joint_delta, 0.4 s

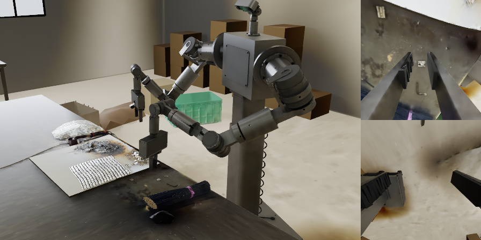R joints 120 -59 -70 -101 11 139 -8, 414 -540 70, -1 -1 -100, 2 -100 1, 96. L joints 33 96 -33 -56 -38 100 -10, 503 89 35, 4 -4 -100, -82 -58 -1, 21. Camera 944 1675 877, -32 -88 -34, -94 34 0

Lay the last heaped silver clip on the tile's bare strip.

L525486510493496503522499
